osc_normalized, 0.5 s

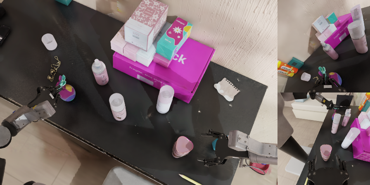R 341 -82 184, -20 79 -57, 97 24 -1, 70. L 307 449 136, 90 -8 -43, -34 -73 -59, 4. Camera 120 31 1030, 32 17 -93, 46 -89 0

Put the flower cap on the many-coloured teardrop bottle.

[0.000, 0.000, 0.000, 0.000, 0.000, 0.000, -0.99, 0.001, -0.002, -0.062, 0.000, 0.000, 0.000, 1.00]
